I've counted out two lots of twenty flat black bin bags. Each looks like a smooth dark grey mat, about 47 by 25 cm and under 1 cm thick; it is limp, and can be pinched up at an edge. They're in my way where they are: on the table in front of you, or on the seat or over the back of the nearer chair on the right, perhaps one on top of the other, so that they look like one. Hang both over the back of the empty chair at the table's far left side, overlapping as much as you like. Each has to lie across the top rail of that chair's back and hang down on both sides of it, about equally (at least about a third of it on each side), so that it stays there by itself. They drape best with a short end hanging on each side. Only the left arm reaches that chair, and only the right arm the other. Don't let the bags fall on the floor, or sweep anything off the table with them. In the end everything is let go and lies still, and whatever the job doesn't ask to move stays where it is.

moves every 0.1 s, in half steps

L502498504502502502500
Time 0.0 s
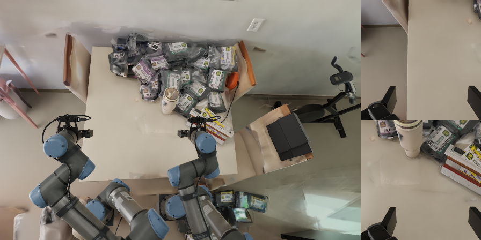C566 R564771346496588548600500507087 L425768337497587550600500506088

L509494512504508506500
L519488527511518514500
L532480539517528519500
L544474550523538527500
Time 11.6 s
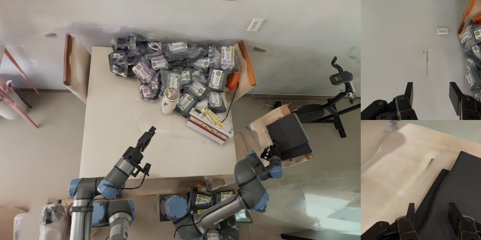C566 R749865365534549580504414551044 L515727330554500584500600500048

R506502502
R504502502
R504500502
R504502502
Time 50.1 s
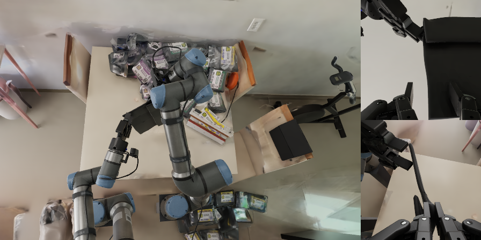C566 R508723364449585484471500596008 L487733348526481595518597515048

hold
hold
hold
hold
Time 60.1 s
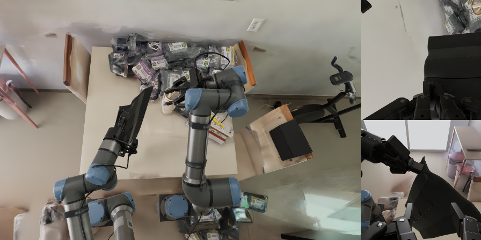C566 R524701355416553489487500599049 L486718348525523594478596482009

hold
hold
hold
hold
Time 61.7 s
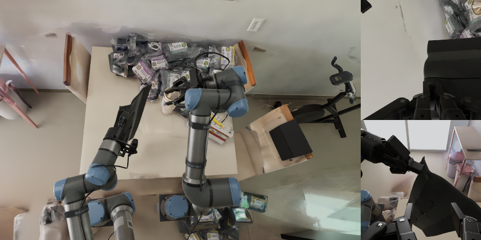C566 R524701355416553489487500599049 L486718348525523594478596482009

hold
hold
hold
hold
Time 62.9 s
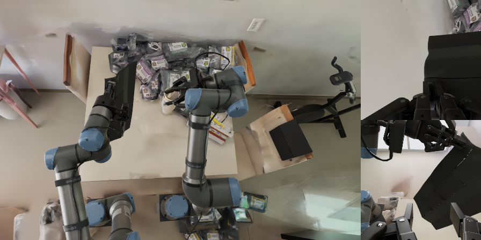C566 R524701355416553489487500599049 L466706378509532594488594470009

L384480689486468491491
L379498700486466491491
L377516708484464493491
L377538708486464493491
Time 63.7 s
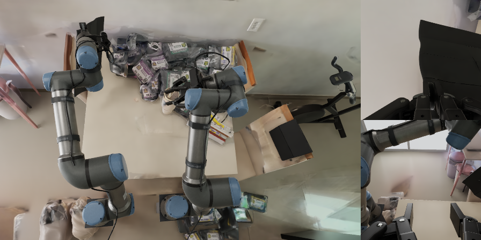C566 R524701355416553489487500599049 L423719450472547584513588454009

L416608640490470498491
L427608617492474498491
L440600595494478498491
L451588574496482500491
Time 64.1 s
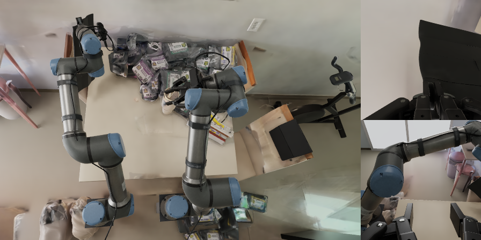C566 R524701355416553489487500599049 L410738471460551576521586453009

L466568552496486500491
L479542531496490500491
L493520512
L498506502
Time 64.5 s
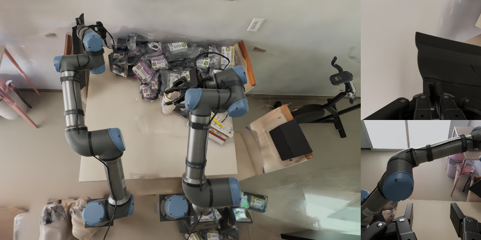C566 R524701355416553489487500599049 L406745477455552573524585453009

hold
hold
hold
hold
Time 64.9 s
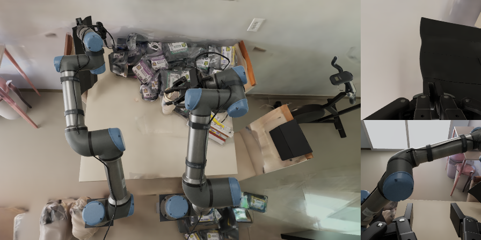C566 R524701355416553489487500599049 L406746477456553572524585453009

hold
hold
hold
hold
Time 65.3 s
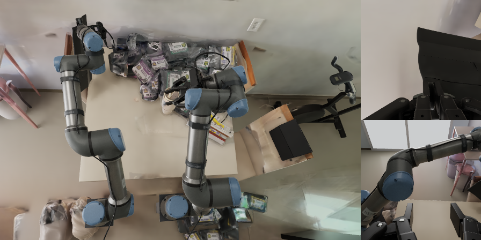C566 R524701355416553489487500599049 L406745477455553572524585453009

hold
hold
hold
hold
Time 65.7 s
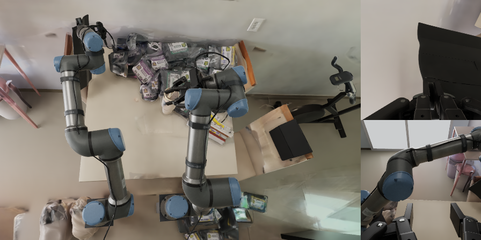C566 R524701355416553489487500599049 L406745477455553572524585453009

hold
hold
hold
hold
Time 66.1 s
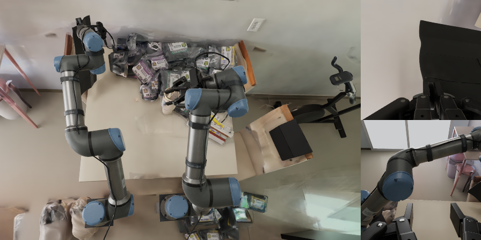C566 R524701355416553489487500599049 L406745477455553572524585453009

hold
hold
hold
hold
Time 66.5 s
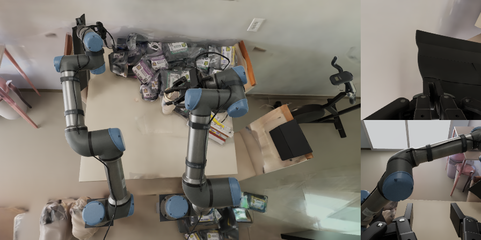C566 R524701355416553489487500599049 L406745477455553572524585453009

hold
hold
hold
hold
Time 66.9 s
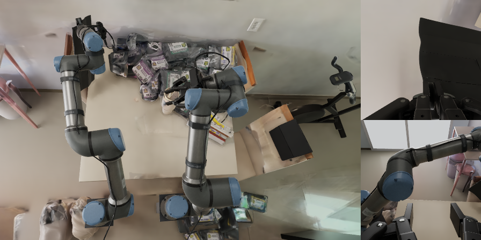C566 R524701355416553489487500599049 L406745477455553572524585453009

hold
hold
hold
hold
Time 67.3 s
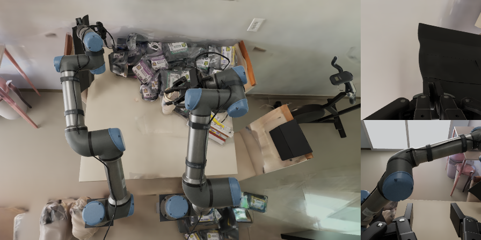C566 R524701355416553489487500599049 L406745477455553572524585453009

hold
hold
hold
hold
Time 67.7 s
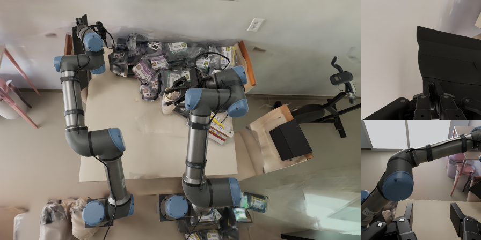C566 R524701355416553489487500599049 L406745477455553572524585453009

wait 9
L466516500500498494491
L379556491499490476491
L268608468498478452491
L317588472498480460491
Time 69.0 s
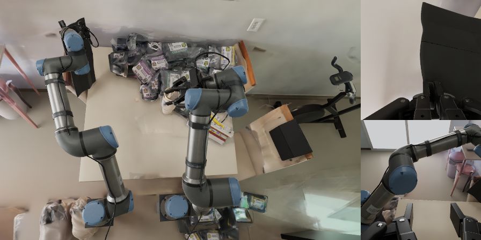C566 R524701355416553489487500599049 L382755473460560569542579456009

L290608449498476452491
L268618424501470444491
L295600427502474452491
L347578433502478460491
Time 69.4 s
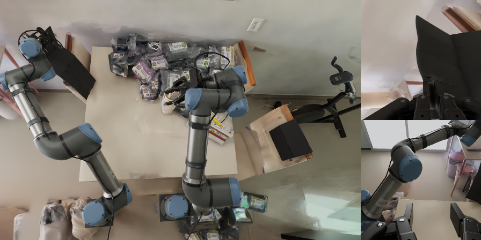C566 R524701355416553489487500599049 L346772462469570564569563465009

L394554449501484470491
L410542456501486478491
L477518489500496494491
L498510500
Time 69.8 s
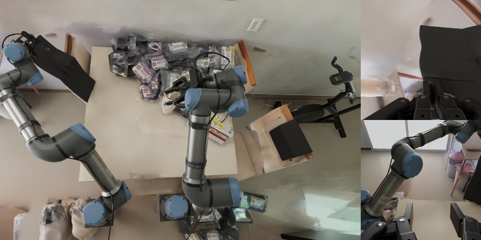C566 R524701355416553489487500599049 L334777456472573563578555471009

hold
hold
L500504500
L500504500
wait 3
L496518502502498496491
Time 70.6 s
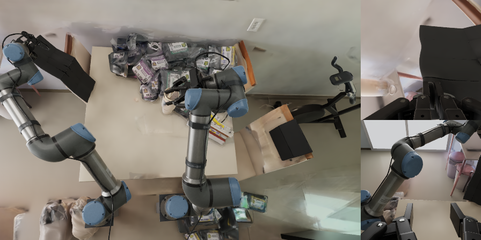C566 R524701355416553489487500599049 L334778456472573563578555471009

L490562510505494482491
L485622517512490465491
L485678517516484447491
L490716508519478435491
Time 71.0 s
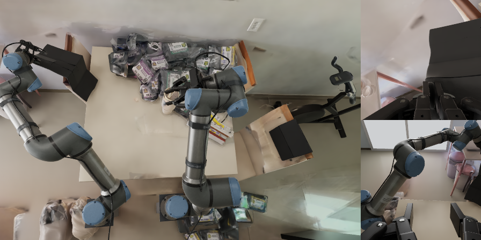C566 R524701355416553489487500599048 L332801458485573567591536481009

L498734494519474425491
L509736476518474421491
L520722459516474419491
L530694451513476423491
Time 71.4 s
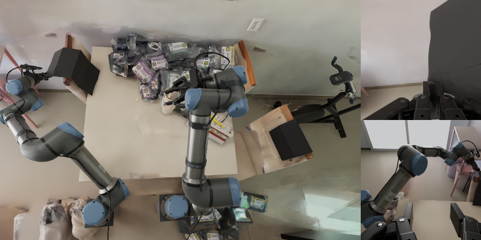C566 R524701355416553489487500599048 L334843454509566574599488499009

L532660447509478432491
L532618453508484448491
L522574465504490466491
L509534482501496486491
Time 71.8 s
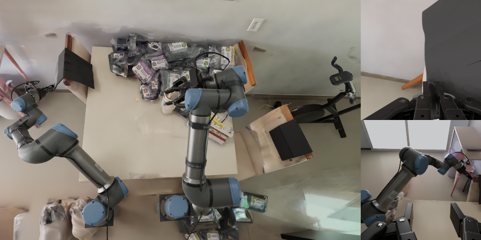C566 R524701355416553489487500599048 L339863446521558578591458507009

L500510494
L498502500
hold
hold
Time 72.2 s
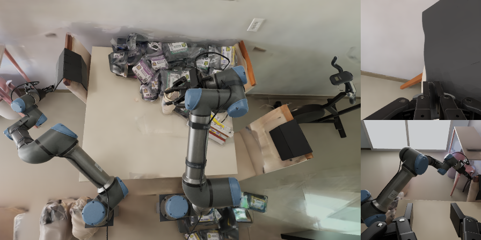C566 R524701356416553489487500599048 L339863446521558578590458507009

hold
hold
hold
hold
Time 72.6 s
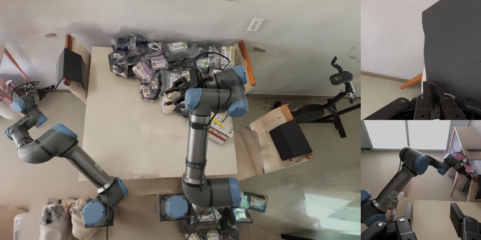C566 R524701356416553489487500599048 L339863446521558578590458507009

hold
hold
hold
L500500500500500500539
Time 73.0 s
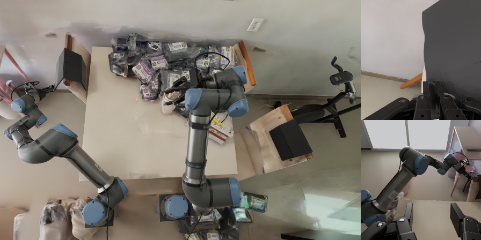C566 R524701356416553489487500599048 L339863446521558578590458507009

L500500500500500500539
L500500500500500500539
L500500500500500500529
L500498500500500500517
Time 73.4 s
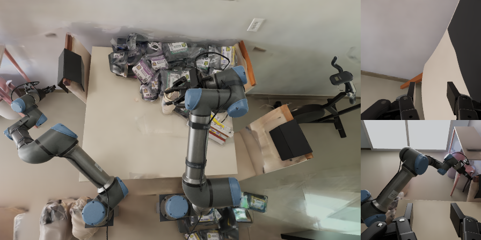C566 R524701356416553489487500599048 L339863446521558578590458507045

L500500500500500500506
L500500500
hold
hold
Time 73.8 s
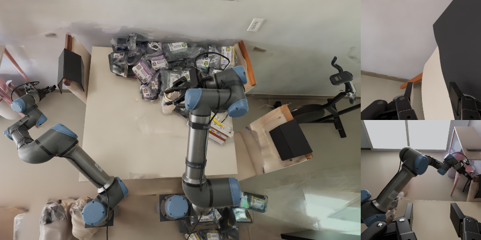C566 R524701356416553489487500599048 L339863446521558578590458507048

hold
hold
hold
hold
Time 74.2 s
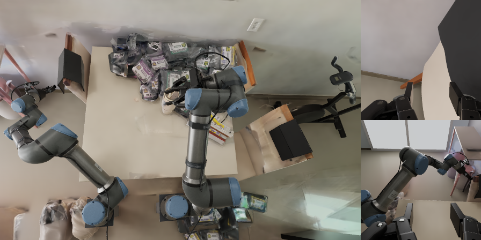C566 R524701356416553489487500599048 L339863446521558578590458507048

L481466475
L462432452
L463398436500504506500
L479390439501506512500
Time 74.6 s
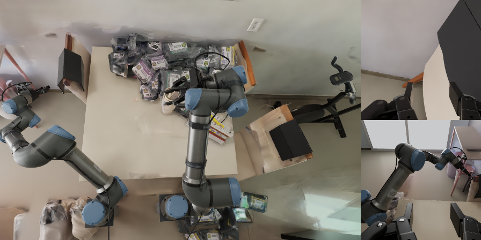C566 R524701356416553489487500599048 L334852438521559578591459506048

L499386442499508520500
L507386444499508522500
L516386445499510524500
L515386443499510524500
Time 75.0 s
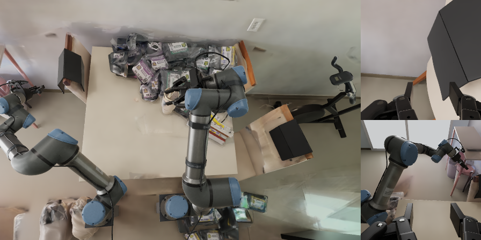C566 R524701356416553489487500599048 L335832427517562576596472501048

L515386443499510524500
L515386443499510524500
L515386443499510524500
L515386443499510524500
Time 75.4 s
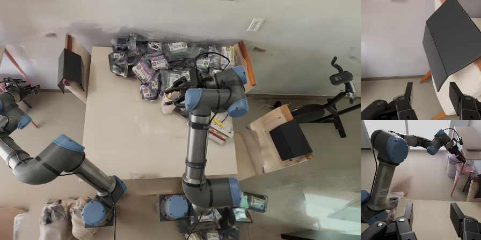C566 R524701356416553489487500599048 L338811417512565575599487494048

L515386443499510524500
L517388443499510524500
L512428463499506516500
L505468484498502506500
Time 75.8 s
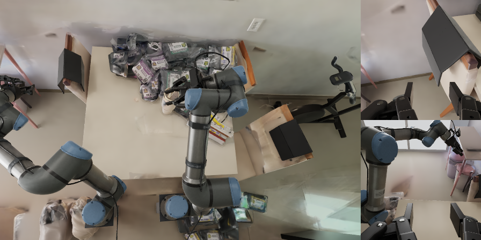C566 R524701356416553489487500599048 L340795408508567574599500489048

hold
hold
hold
hold
R504506506500502500500
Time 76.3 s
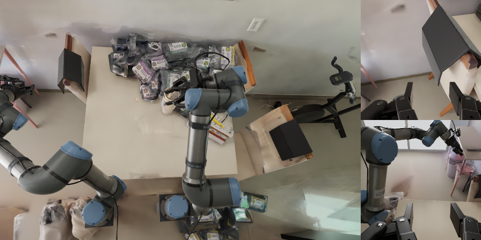C566 R524701356416553489487500599048 L340795408508567573599499490048

R515520521502504496500
R536542544506508492500
R557566567509512486500
R578590589509518482500
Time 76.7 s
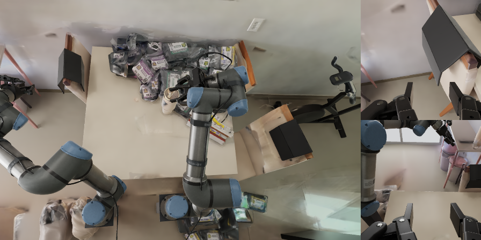C566 R531710365419558496493497600048 L340795408508567573599499490048

R599606602511522477500
R621618609511524475500
R639630610513526471500
R655636607513530471500
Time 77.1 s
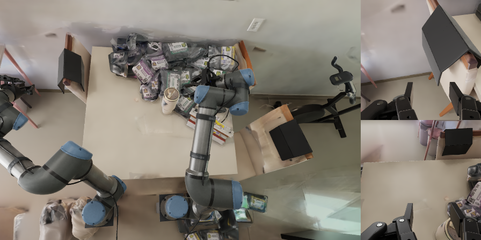C566 R554732384430571513507489599048 L340795408508567573599499490048

R669640598513534469500
R680638586511536469500
R683634570511536469500
R683626554511536471500
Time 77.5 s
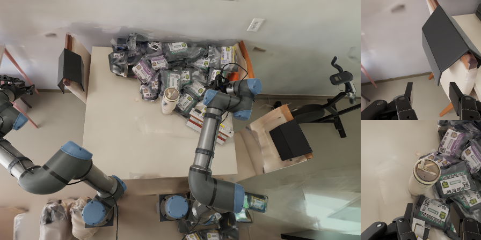C566 R586757400451581533526478594048 L340795408508567573599499490048

R674616538509534474500
R661604523507532476500
R643588512507528480500
R618570503507524484500
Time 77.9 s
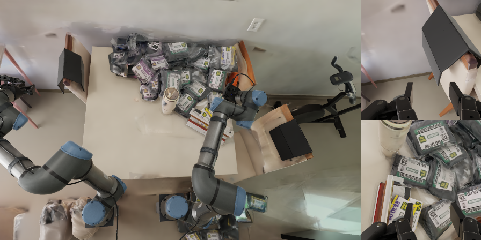C566 R615775404471584545540468586048 L340795408508567573599499490048

R588550498505518488500
R554532498502512492500
R524514499500506498500
R506504500
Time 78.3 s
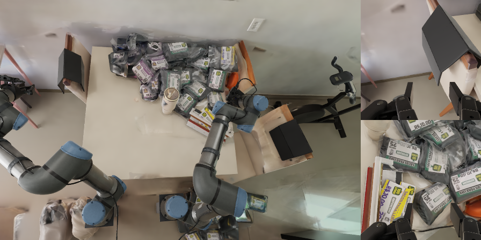C566 R624780404478585548544465583048 L340795408508567573599499490048

hold
hold
hold
R510506498500502498500
R530516497502506496500
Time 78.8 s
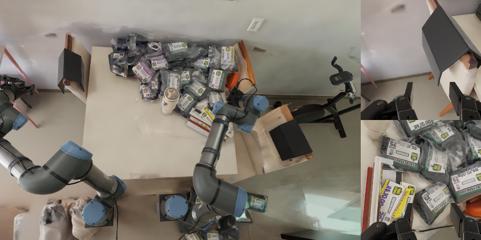C566 R625781404478585548545465582048 L340795408508567573599499490048

R560534493504514492500
R591550486505520488500
R617564477505526482500
R639572464507532480500
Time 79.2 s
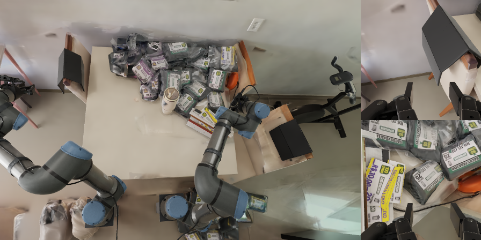C566 R642790401493584553552458574048 L340795408508567573599499490048

R652578449507538478500
R661578431509542478500
R662576415509544476500
R657572397509544476500
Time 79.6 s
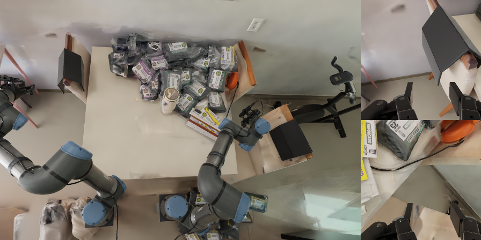C566 R672804387520580556562445556048 L340795408508567573599499490048

R647568383509544476500
R634560372509544478500
R618550369509544478500
R598540371509540480500
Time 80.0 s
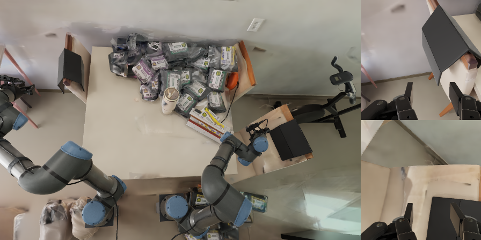C566 R696815364547572551566433534048 L340795408508567573599499490048

R579532380507534482500
R559526395507528486500
R542518420506522490500
R524512449504514494500
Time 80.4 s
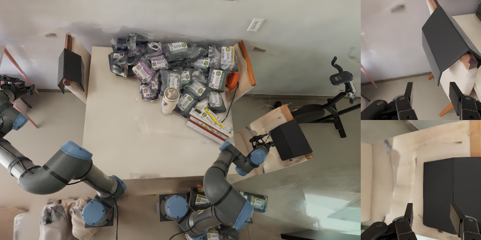C566 R706819346561565545564426520048 L340795408508567573599499490048

R511504477500506498500
R502502494
hold
hold
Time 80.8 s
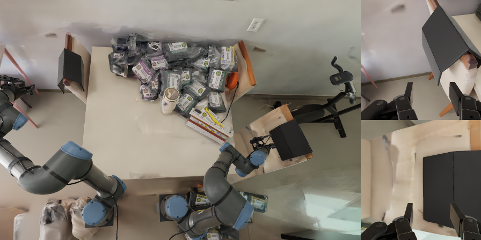C566 R707820345562565543564426519048 L340795408508567573599499490048

hold
L514492505502502504500
L555468516507510512500
L617434527511522524500
L684400532518534535500
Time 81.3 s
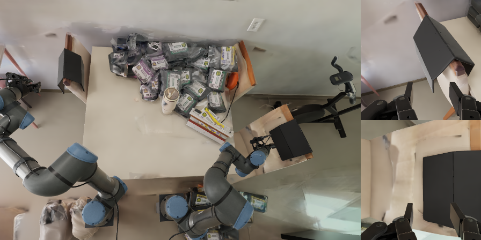C566 R707820345562565543564426519048 L349789411508565575598506484048

L739376527524542547500
L787360507531548555500
L692408497520532535500
L713404474524536537500
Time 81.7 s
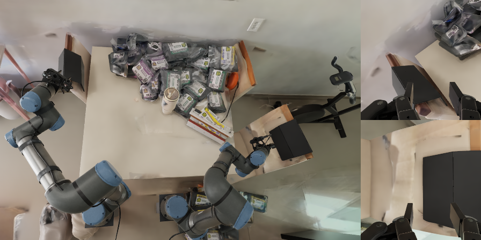C566 R707820345562565543564426519048 L397765413512555583583540462048

L756394446532544547500
L728408450530538541500
L721414422532536539500
L749412385540540544500
